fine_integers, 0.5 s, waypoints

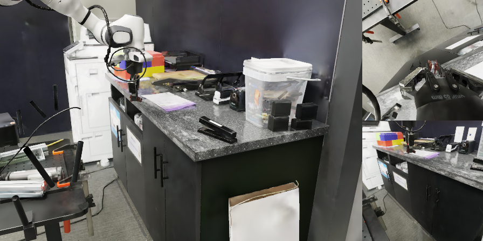R 617 227 185, -3 4 -100, 39 92 3, 26. Camera 310 -1146 579, 34 88 -34, 93 -36 0
61686,22691,18536,-6208,-30388,-564,2575

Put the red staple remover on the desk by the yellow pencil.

39957,21607,17182,4050,-30144,-779,43
